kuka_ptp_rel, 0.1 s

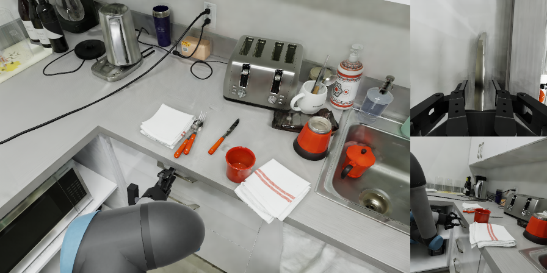R joints -185 -24 94 -235 -122 -82, 745 -57 -77, 77 -60 -23, 18 -14 97, 34. Camera 153 6 754, 65 -20 -73, -29 -96 1

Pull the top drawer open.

GRIP(30.9)
